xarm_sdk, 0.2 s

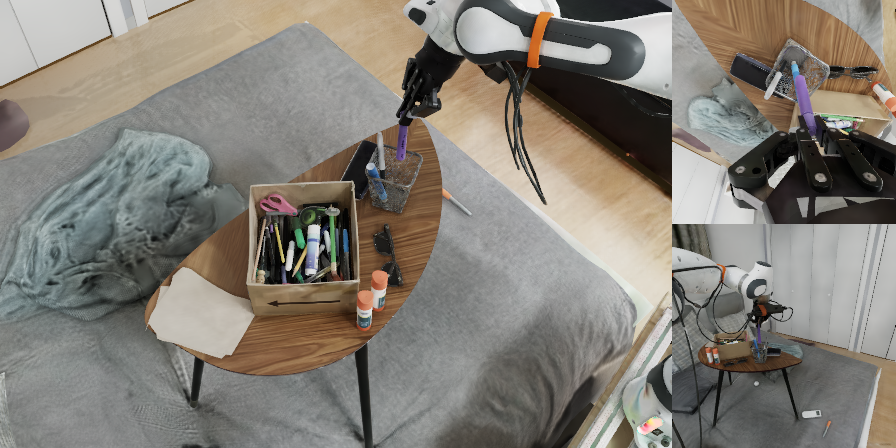R 652 26 241, 22 29 -93, -78 62 0, 16. Camera 176 764 1054, 40 -46 -79, -75 -66 0
arm.set_servo_cartesian([651.7, 26.2, 240.9, 179.7, 21.4, -128.7])
arm.set_gripper_position(155)

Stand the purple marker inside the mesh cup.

arm.set_servo_cartesian([649.5, 27.4, 207.1, 179.8, 21.5, -128.7])
arm.set_gripper_position(2)
